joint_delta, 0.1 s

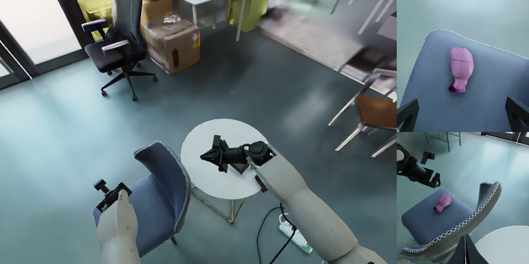R joints -11 -22 31 92 -5 -16 53, 528 37 954, 18 89 -42, 98 -20 0, 1. L joints -6 -5 23 -82 30 37 -37, 447 440 712, 31 40 -87, 79 -62 0, 89. Torso joints -154. Base. Camera 160 58 1615, 59 0 -80, 0 -100 0

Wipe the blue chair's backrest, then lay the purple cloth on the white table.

R500500500500500500500501 L500500500500500500500499 T486 B500500500
